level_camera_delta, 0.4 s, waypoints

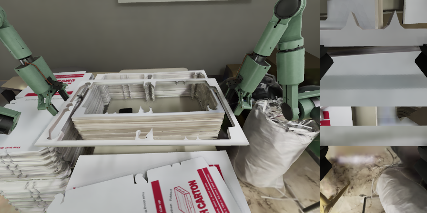R 269 398 446, -14 99 -1, 0 1 100, 75. L -397 400 456, 14 99 -1, 0 -1 -100, 75. Base. Head 0 42. Camera 639, -1 66 75, 100 2 0

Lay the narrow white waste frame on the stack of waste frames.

R496499502501498501500 L505499500501500498500 B502500500
